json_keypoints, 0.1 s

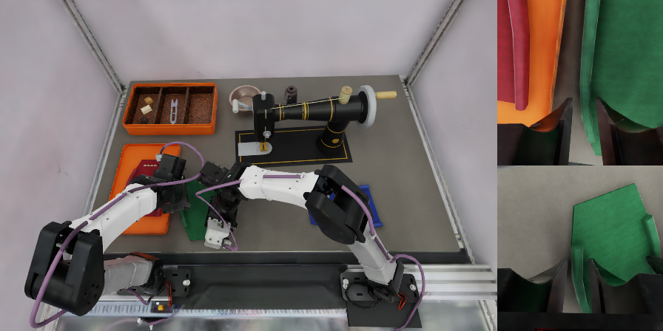R 183 143 24, -31 37 -88, 16 93 34, 24. L 220 262 24, 36 9 -93, 23 -97 0, 26. Camera -100 10 858, 49 4 -87, 2 -100 -4
{"right": {"points": [220.1, 98.8, 129.4, 179.1, 122.4, 17.0, 186.0, 163.6, 31.9]}, "left": {"points": [177.3, 251.4, 135.6, 225.7, 240.1, 24.1, 215.0, 284.6, 24.3]}}

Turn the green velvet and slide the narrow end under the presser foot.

{"right": {"points": [220.3, 97.5, 127.8, 179.7, 124.4, 16.4, 185.8, 160.8, 29.8]}, "left": {"points": [177.1, 251.0, 134.9, 225.1, 243.2, 23.5, 215.7, 280.9, 23.6]}}
